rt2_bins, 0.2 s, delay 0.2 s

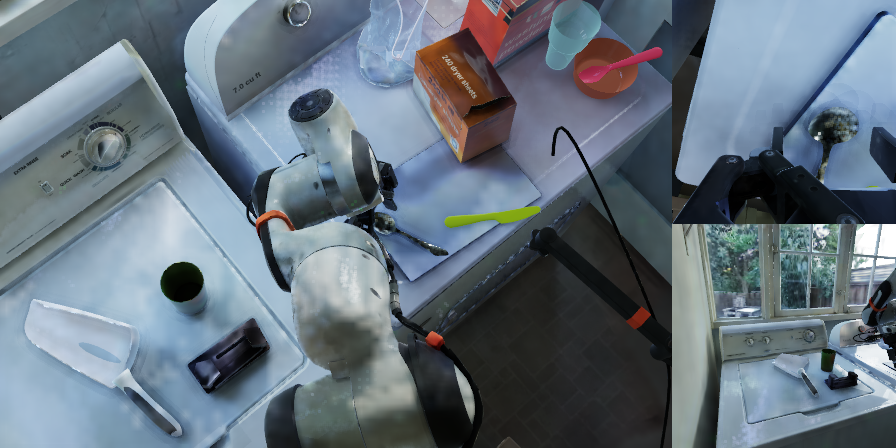R 500 -382 33, -36 -13 -92, 34 -94 0, 63. Camera 216 -5 1295, 25 -24 -94, -68 -73 0

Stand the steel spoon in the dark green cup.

0 128 128 128 128 128 128 64
